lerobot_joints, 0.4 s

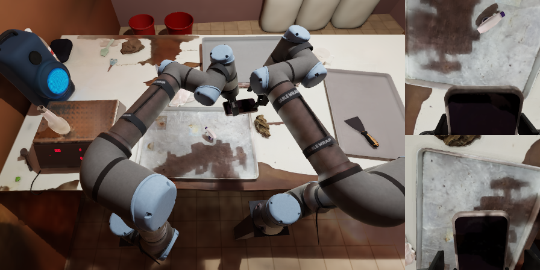R joints -73 -81 -97 -89 106 102, 437 -233 355, -3 28 -96, -99 -10 0, 88. L joints -120 -100 -86 -76 78 233, 428 -157 311, 3 -25 -97, 99 11 0, 77. Camera -132 17 1069, 49 -3 -87, -6 -100 0
{"right_j1.pos": -72.6, "right_j2.pos": -80.7, "right_j3.pos": -97.2, "right_j4.pos": -88.5, "right_j5.pos": 105.8, "right_j6.pos": 101.8, "right_grip.pos": 100, "left_j1.pos": -120.0, "left_j2.pos": -99.7, "left_j3.pos": -85.7, "left_j4.pos": -75.7, "left_j5.pos": 78.1, "left_j6.pos": 232.5, "left_grip.pos": 88}

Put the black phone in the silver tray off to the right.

{"right_j1.pos": -72.3, "right_j2.pos": -80.7, "right_j3.pos": -99.2, "right_j4.pos": -86.7, "right_j5.pos": 105.9, "right_j6.pos": 101.5, "right_grip.pos": 100, "left_j1.pos": -120.0, "left_j2.pos": -99.7, "left_j3.pos": -85.7, "left_j4.pos": -75.7, "left_j5.pos": 78.1, "left_j6.pos": 232.5, "left_grip.pos": 42}
